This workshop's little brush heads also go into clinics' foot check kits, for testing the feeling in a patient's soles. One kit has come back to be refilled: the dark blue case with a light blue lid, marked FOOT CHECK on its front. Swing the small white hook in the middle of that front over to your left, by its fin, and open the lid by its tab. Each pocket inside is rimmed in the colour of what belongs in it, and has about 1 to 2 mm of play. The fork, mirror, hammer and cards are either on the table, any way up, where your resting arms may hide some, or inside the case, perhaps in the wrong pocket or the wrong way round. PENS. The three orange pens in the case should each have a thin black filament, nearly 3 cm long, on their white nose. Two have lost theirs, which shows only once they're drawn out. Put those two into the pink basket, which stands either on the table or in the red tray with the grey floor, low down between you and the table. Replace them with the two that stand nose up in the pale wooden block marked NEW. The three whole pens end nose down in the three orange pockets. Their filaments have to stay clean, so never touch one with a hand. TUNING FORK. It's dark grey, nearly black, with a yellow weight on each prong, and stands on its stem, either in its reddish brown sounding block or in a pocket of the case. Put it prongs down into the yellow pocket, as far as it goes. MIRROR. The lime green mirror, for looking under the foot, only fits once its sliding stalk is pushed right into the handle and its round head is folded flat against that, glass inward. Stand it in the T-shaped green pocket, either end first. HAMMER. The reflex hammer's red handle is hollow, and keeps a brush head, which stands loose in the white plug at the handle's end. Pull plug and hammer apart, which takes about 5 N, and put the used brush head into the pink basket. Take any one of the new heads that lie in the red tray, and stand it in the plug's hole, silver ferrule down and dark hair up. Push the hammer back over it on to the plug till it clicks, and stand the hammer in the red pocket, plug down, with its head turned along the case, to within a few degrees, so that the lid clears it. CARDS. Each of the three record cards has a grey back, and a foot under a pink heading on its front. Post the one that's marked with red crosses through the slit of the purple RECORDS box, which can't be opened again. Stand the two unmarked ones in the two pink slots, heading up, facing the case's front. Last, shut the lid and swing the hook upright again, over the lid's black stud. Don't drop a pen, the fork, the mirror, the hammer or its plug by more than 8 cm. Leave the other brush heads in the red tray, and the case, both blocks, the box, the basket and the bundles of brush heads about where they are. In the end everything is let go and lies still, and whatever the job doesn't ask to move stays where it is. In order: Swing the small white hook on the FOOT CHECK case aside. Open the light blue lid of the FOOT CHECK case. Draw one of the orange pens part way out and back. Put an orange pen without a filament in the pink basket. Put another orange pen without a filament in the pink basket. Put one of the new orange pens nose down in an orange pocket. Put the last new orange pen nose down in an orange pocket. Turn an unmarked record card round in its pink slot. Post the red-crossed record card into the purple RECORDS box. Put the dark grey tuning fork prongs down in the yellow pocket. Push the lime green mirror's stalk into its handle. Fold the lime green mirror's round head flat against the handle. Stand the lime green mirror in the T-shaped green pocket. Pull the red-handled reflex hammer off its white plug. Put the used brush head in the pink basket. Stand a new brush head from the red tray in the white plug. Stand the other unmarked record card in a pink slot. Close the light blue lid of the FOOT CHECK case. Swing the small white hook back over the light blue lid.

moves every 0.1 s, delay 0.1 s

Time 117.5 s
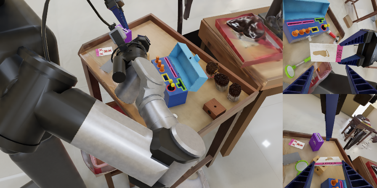C551 R490649436489525596580445524055e513617304 L486645445548562437495431428047e395607470

R500499490504494470490 L508484485476488522473
R499500488504494468490 L508484486477489522485
R498501488504494468490 L508486488480491521495
R498500488504494468490 L506489491486494515500
R499501488504494467490 L504493494490496510500
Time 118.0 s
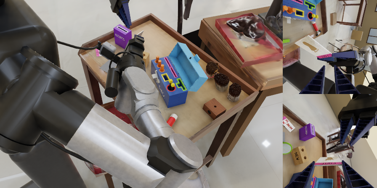C551 R490648430492521597531408523055e511618299 L490638438539551423533414461020e406606468

R499501489504495467490 L502497498495498506500
R499501489504495468490
R499501488503495468490e499496491
R501500488503496467490e501493492
R499500489503496466490
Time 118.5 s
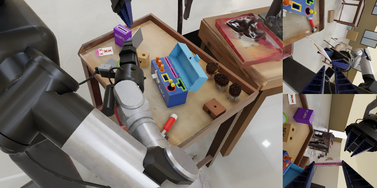C551 R490647425495517598468406514055e508618293 L490637438538549421538414465020e409605467

R499500489503496467490
R500501489502497467490
R501502489502497467490
R500502490501497471490
R501503490501498474490
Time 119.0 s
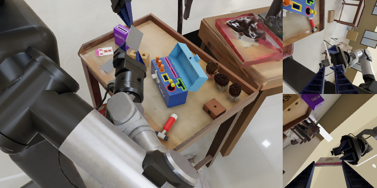C551 R490646420498513599419442506055e508616290 L490637438538549422539415465020e409605467

R500501493501499482490 Le498495503
R501503495500500489490 Le497494503
R501501498500500495490
R501502499
R501502499
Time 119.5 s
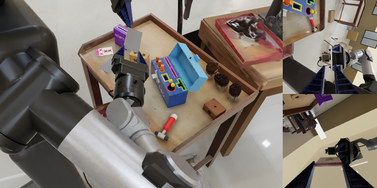C551 R490645418499512599409458504055e508615289 L491637438538549422539415465020e408604467

hold
hold
hold
hold
hold
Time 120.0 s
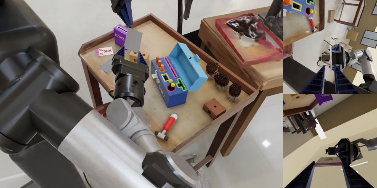C551 R490646418499512599409458504055e508615289 L490637438538549421539415465020e408604467

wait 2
L505504493501500499500
L511508486502500498500
L510510481
L507510482
L503507490500501500480
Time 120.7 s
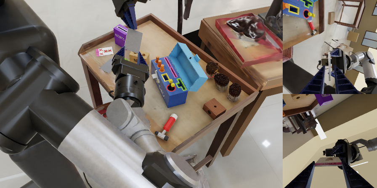C551 R490646418499512599409458504055e508615289 L495640432539550423537415464020e409606467

L500503496500501501480
L499501499500501501492
hold
hold
hold
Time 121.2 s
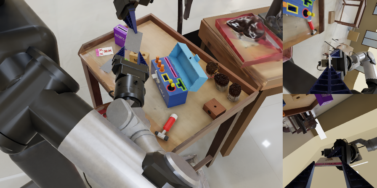C551 R490646418499512599409458504055e508615289 L495641432538550422537415463002e410606466

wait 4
R500499500500500500514
R500499500500500500514
R500499500500500500512
hold
hold
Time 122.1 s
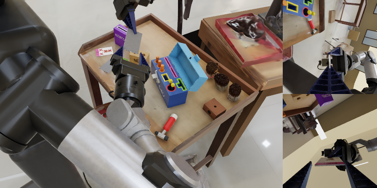C551 R490646418499512599409458504067e508614287 L494641431537550422537415463002e410606466

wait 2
R500498491
R500497480
R501491474497501507500
R500484472494503514500
R500485482491504524500 L498501500497495505499
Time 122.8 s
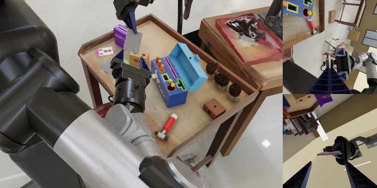C551 R491642408500517599414450508067e508606283 L495641431538550422537415463002e409607466

R500491493488506532500 L496502501494492510499
R498496498488506533500 L491506503490487518499
R494501497489506533500 L489507503487483524499
R492507496489507534500 L487509504486482525499
R491508496490507534500 L487508503486482525499
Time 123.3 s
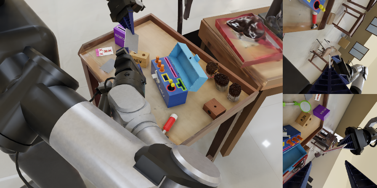C551 R491643405495538592461414533067e511592281 L491643432541548423570429494002e403608468

R489508496490507534500 L487509503486482526499
R488509495490508534500 L488508502485482525499
R485507496491509534500 L488508503484482525499
R484506496491509534500 L487509503484483525499
R484504497491509534500 L487509503484483525499
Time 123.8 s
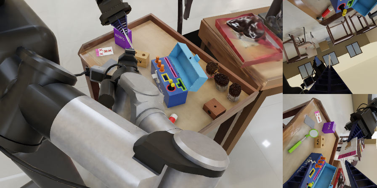C551 R483647402481547586526418551067e514586284 L485647434546546424589473537002e392608470

R486503498491510534500 L487508503484483525499
R486500500491511534500 L487508503484483525499e481502500
R486499501491512534500 L487508502483483525499e482502500
R487497503492512533500 L489506502485485522499
R488496503492512533500 L490506502487488519499
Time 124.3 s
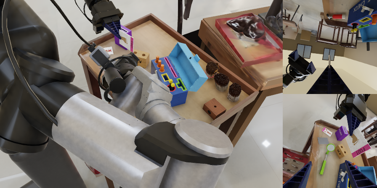C551 R475647402469546583577462550067e515584286 L480650436549544425573527563002e384608470

R491494505492513533500 L493505501491492513499
R493492507492514533500 L495504501494494509499
R495491509493514533500 L497501500497497504499
R497491510493514533500 L498501500
R501493510492515533500
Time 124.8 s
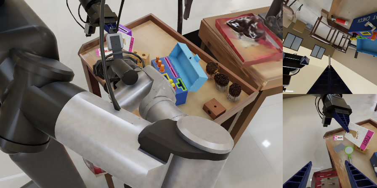C551 R471643405464537586593524529067e516586288 L478652436550543425562543566002e381606471

R504492511492516533500
R507493512492517533500
R509495513492517532500
R513498513491517532500e498518500
R516499513491517532500e497519500
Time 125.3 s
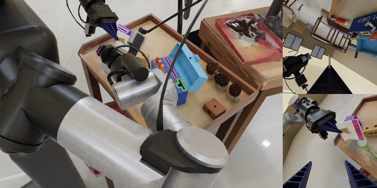C551 R474640412470531590564576495067e515595288 L478652436550543425562543566002e381606471

R518502513491518531500
R520504513491518531500
R523507512491519531500e491527500
R524511512491519531500
R522513510492516526500
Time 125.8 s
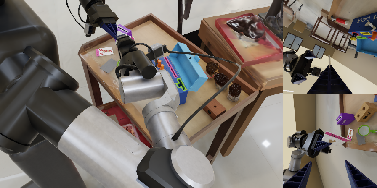C551 R484642418482534592506594467067e512607288 L478652436550543425562543566002e381606471

R520514508493514522500
R514510505495509514500
R509507503497505508500
R505504502499503504500
R502502501
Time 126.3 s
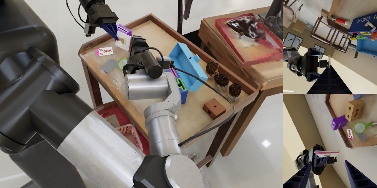C551 R490646421487537592479590461067e509614290 L478652436550543425562543566002e381606471

hold
hold
hold
R501504510500500500500
R501506519500499499500
R499506521
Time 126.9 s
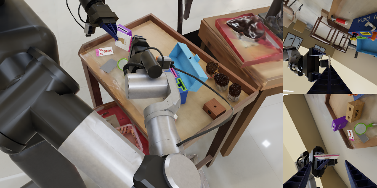C551 R490648425487537592479590461067e508617292 L478652436550543425562543566002e381606471

R498507518
R499504510499500500460
R500501503499500500460
R500500501500500500460
R500500500500500500460
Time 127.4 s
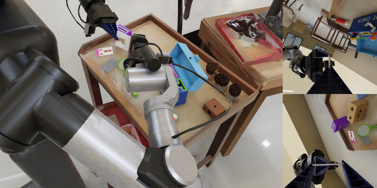C551 R490649429487538592480589460055e509621298 L478652436550543425562543566002e381606471

R500500500500500500460
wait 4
L500500500500500500514
L500500500500500500514
L500500500500500500510
hold
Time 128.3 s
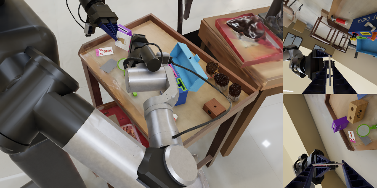C551 R490649429487538592480589460055e509621298 L478652436550543425562543566014e380606471

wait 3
L494495509
L488490518
L483500530503498507500
L480512535506496513500
R505502504497500493490 L478530538511493520540
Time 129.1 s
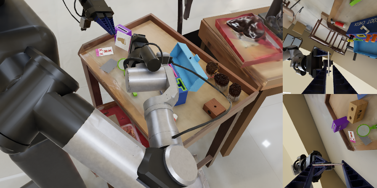C551 R490649429487538592480589460055e510620300 L471652446547550428556546569014e379602472

R510504507493500487490 L477544538515491526540
R521506515488499479490 L478548538516489526537
R532511521483500473490 L479547538517488525518
R539513521480501472490 L477548536517488524507
R539513518479501473490 L478546535518487523500
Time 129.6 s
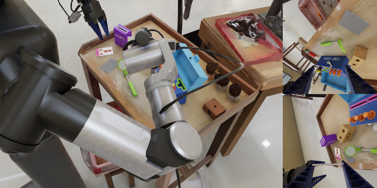C551 R503656436507562579513577438055e513617316 L458677467527586456517541590065e381595473

R539510513477501474490 L478547535519486522500
R537507509475502475490 L479547534520486520500
R535502504475503476490 L480543531518487517500
R532501500475504476490 L482538527517488514500
R528502495474505477490 L487527520513491509500
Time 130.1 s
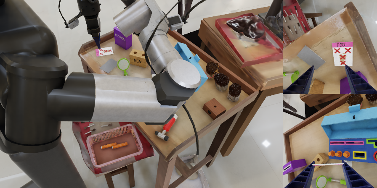C551 R522660439543578545536531412055e513606345 L447700485500600492482508598065e388597473

R524505491473506478490 L492518512508495506500e508512497
R518518490477506481490 L497508507504498503500e504509498
R513530490482505484490 L500503500
R509530494489503491490
R506522499495502497490
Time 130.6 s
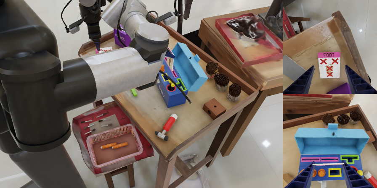C551 R530669436568572514531488406055e502603366 L445704488495600499478500598065e391600472

R504511500
R500505498
R499502499
R499502499
R499502499
R499502499
R499502499
hold
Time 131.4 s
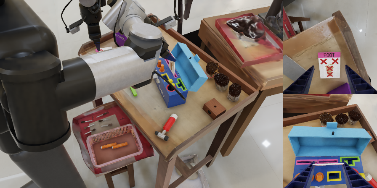C551 R531672436569571512530487405055e499604368 L445704488495600499478500598065e391600472

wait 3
R502501500
R505502500
R506502501
R506502500
R504503500
